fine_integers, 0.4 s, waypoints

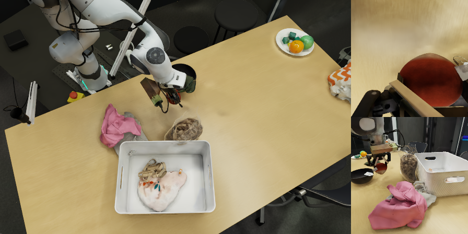R 484 159 112, 6 19 -98, -95 31 0, 74. Camera 900 -280 1104, -30 33 -90, 74 68 0
48387,15898,11186,-17474,24103,1719,7398

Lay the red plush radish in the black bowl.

41272,28450,12897,-18926,19627,4438,3438
